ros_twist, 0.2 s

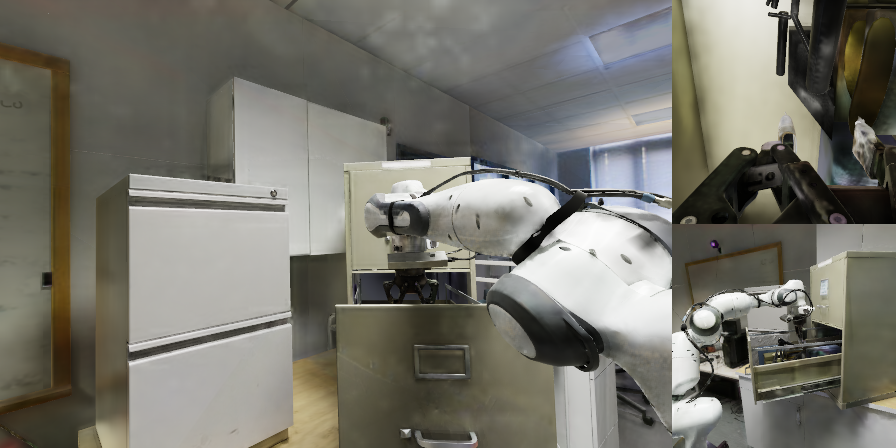R 617 -149 321, 5 -7 -100, 70 72 -2, 51. Camera 46 515 552, 80 -60 3, -60 -80 -3

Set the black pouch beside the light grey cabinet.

twist: {linear: {x: 0.002, y: 0.001, z: -0.071}, angular: {x: 0.12, y: 0.10, z: -0.01}}
gripper: {position: 0.051}
